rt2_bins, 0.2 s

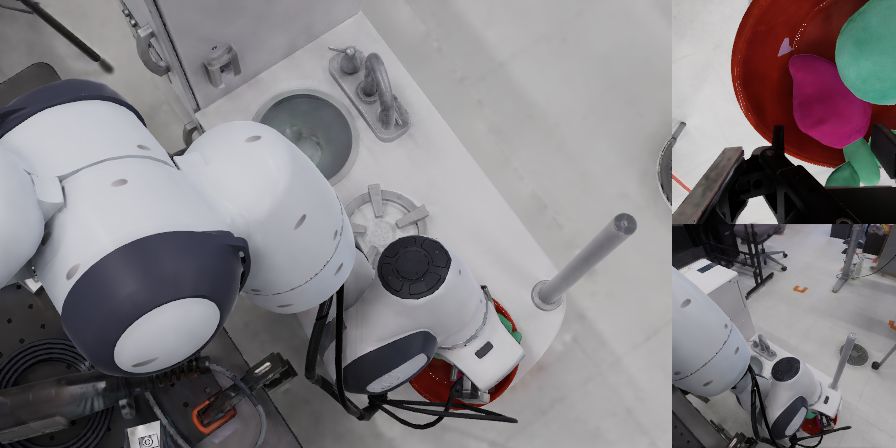R 597 -225 87, 20 -33 -92, 63 77 -13, 64. Camera 373 -220 1232, 13 21 -97, 85 -53 0

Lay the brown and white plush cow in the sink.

0 128 128 128 128 128 128 67
